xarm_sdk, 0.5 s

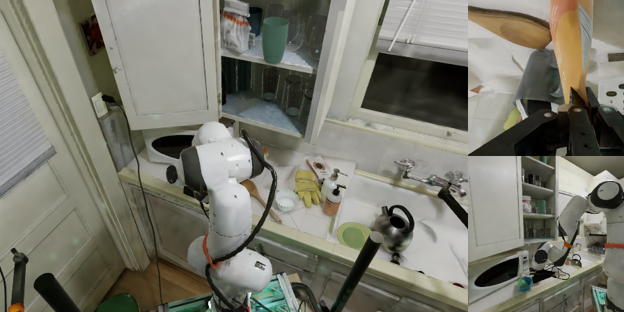R 528 -81 145, 45 -62 -65, 74 66 -12, 6. Camera -440 91 1193, 71 -17 -68, -24 -97 0
arm.set_servo_cartesian([527.6, -81.1, 144.7, -169.3, 48.7, 140.1])
arm.set_gripper_position(53)

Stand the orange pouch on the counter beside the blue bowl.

arm.set_servo_cartesian([536.2, -78.3, 144.0, -170.3, 49.4, 140.1])
arm.set_gripper_position(0)
